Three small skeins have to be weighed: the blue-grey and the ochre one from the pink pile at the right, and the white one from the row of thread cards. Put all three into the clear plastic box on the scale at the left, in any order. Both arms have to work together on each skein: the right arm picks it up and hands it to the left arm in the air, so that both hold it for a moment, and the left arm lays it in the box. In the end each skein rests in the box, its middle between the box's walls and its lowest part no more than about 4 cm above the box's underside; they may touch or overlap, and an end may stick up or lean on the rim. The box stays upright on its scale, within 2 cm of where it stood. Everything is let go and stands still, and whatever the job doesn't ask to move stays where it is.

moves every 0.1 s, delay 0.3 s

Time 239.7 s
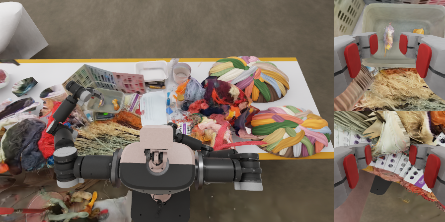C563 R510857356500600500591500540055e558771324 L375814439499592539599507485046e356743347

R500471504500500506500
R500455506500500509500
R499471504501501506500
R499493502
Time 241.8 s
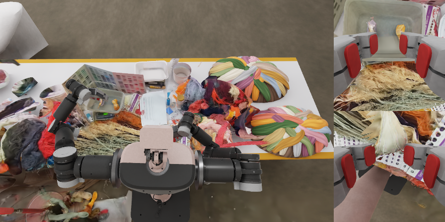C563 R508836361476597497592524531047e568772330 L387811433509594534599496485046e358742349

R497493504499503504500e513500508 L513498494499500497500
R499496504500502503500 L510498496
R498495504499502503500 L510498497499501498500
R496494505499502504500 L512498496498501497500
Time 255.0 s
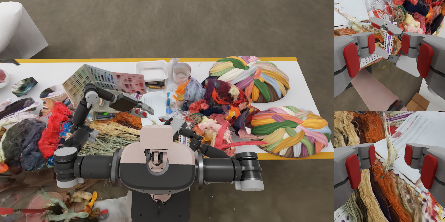C563 R485835396441564549564501577062e594786313 L474794394570571498571429498057e379755351

R494509508
R496507506e499497507
R495507506500500500494e499497507
R493508507500500500494
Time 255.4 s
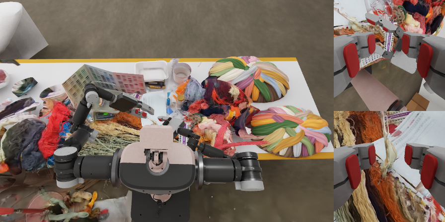C563 R483839399441564549564500577062e592785314 L474794394570571498571429498057e379755351

R492509507
R492508507
R491508507
R491508507
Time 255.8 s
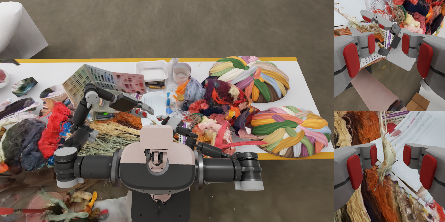C563 R480842403441564550564499577056e589784317 L474794394570571498571429498057e379755351

R494507506
R498503503500500500476
R499500501500500500476
hold
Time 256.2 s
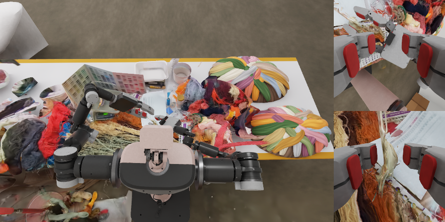C563 R477846405441564549564499577056e586784318 L474794394570571498571429498057e379755351

hold
hold
hold
hold
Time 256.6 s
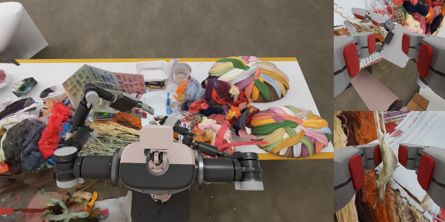C563 R477846406441564550564499577033e586783318 L474794394570571498571429498057e379755351

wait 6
R500500500500500500480
R500500500500500500480
hold
R500500500500500500506
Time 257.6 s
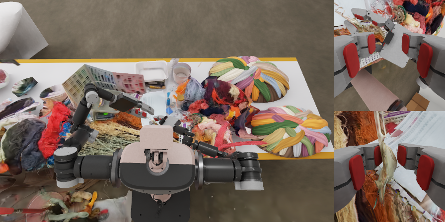C563 R477846406441564550564499577019e586783318 L474794394570571498571429498057e379755351

hold
hold
hold
hold
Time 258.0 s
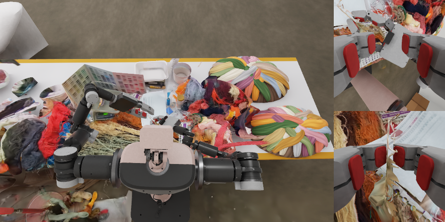C563 R477846406441564550564499577013e586783318 L474794394570571498571429498057e379755351

hold
R501494499
R502488498
R504474498
R506465497
R503477498
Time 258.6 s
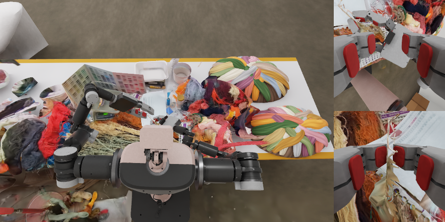C563 R477843406441564550565500576013e586783319 L474794394570571498571429498057e379755351

R500494500
R500500500
hold
hold
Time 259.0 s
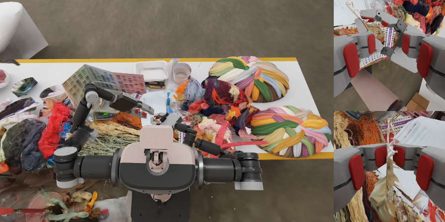C563 R478833406441563550565500576013e588782321 L474794394570571498571429498057e379755351

hold
R500500500500500500495
R500500500500500500495
hold
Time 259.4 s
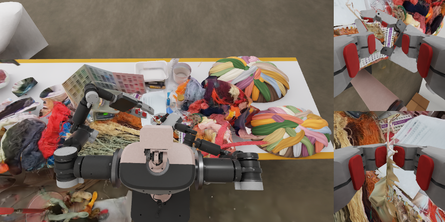C563 R479834405441564550565500576013e588782321 L474794394570571498571429498057e379755351

R500500500500500500506
hold
R500500500500500500505
R500500500500500500505
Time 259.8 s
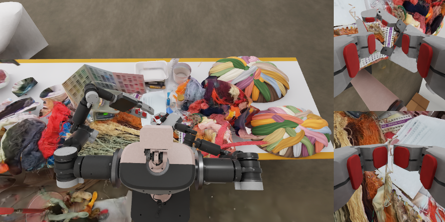C563 R479834405441564550565500576005e588782321 L474794394570571498571429498057e379755351

hold
hold
hold
R500500500500500500506
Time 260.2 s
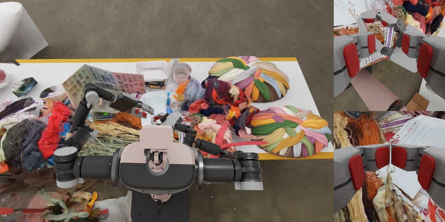C563 R479834405441564550565500576004e588782321 L474794394570571498571429498057e379755351

hold
R500500500500500500505
hold
R500500500500500500505
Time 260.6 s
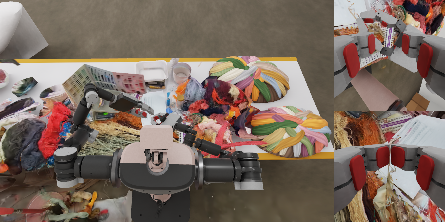C563 R479834405441564550565500576005e588782321 L474794394570571498571429498057e379755351

hold
hold
R500500500500500500506
hold
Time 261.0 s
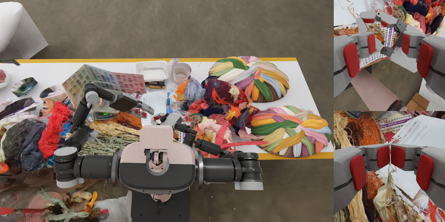C563 R479834405441564550565500576003e588782321 L474794394571571498571429498057e379755351

R500500500500500500506
hold
R500500500500500500506
R500500500500500500505
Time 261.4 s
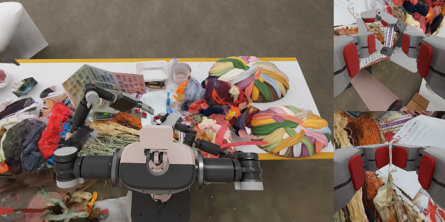C563 R479834405441564550565500576004e588782321 L474794394571571498571429498057e379755351

R500500500500500500505
R500500500500500500505
hold
R500500500500500500505
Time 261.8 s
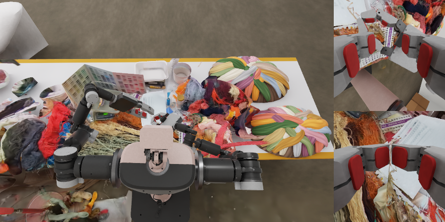C563 R479834405441564550565500576006e588782321 L474794394571571498571429498057e379755351

hold
R500500500500500500506
hold
R500500500500500500506
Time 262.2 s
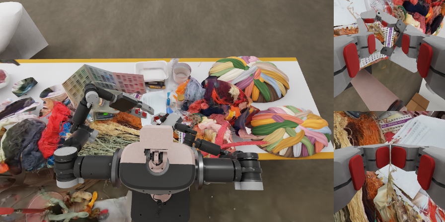C563 R479834405441564550565500576004e588782321 L474794394571571498571429498057e379755351

R500500500500500500505
hold
R500500500500500500506
hold
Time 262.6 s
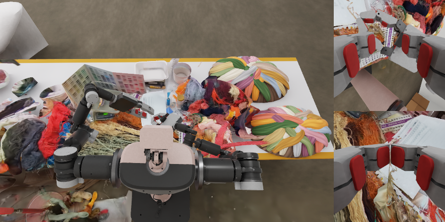C563 R479834405441564550565500576001e588782321 L474794394571571498571429498057e379755351

R500500500500500500506
hold
R500500500500500500506
R500500500500500500506
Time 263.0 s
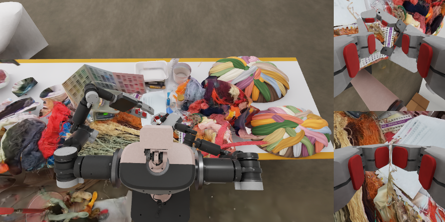C563 R479834405441564550565500576005e588782321 L474794394571571498571429498057e379755351

hold
R500500500500500500506
hold
R500500500500500500505
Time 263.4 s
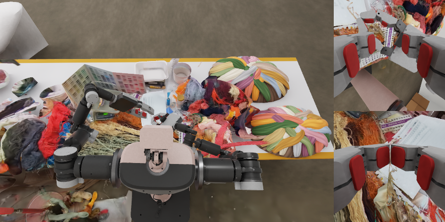C563 R479834405441564550565500576005e588782321 L474794394571571498571429498057e379755351

hold
hold
R500500500500500500505
hold
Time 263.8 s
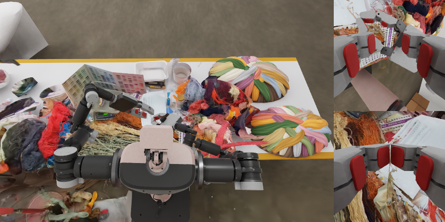C563 R479834405441564550565500576004e588782321 L474794394571571498571429498057e379755351

R500500500500500500506
hold
R500500500500500500506
R500500500500500500505
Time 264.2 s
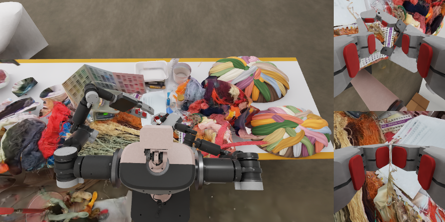C563 R479834405441564550565500576004e588782321 L474794394571571498571429498057e379755351

hold
R500500500500500500505
hold
R500500500500500500506
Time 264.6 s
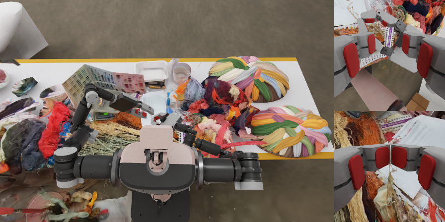C563 R479834405441564550565500576006e588782321 L474794394571571498571429498057e379755351

hold
R500500500500500500506
R500500500500500500505
R500500500500500500505
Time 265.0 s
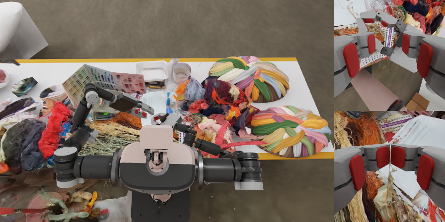C563 R479834405441564550565500576002e588782321 L474794394571571498571429498057e379755351

R500500500500500500505
hold
R500500500500500500506
hold
